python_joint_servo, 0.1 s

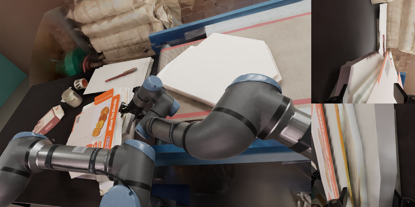R joints -25 -164 -45 -20 119 67, 425 581 178, -19 73 -66, 7 -66 -75, 65. L joints 8 -165 -48 -103 27 46, 267 1075 102, 93 -19 -32, 32 -1 95, 69. Camera -7 5 899, 53 44 -73, 26 -90 -35
right.servo_j([-0.442, -2.866, -0.779, -0.346, 2.075, 1.165])
right.gripper.move(0.065)
left.servo_j([0.142, -2.882, -0.829, -1.795, 0.469, 0.795])
left.gripper.move(0.069)

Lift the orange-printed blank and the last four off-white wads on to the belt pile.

right.gripper.move(0.026)
left.servo_j([0.139, -2.905, -0.811, -1.792, 0.472, 0.805])
left.gripper.move(0.070)
